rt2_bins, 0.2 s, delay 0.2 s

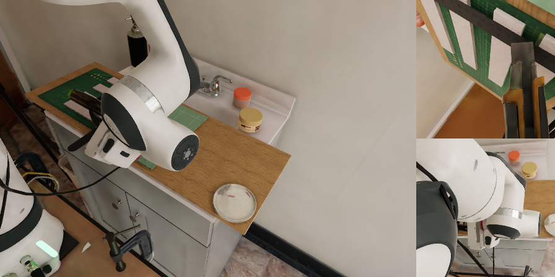R 285 70 105, 23 93 -28, -82 3 -57, 31. Camera -36 -420 533, 63 34 -70, 53 -85 7

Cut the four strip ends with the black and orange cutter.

0 128 128 128 128 128 128 217
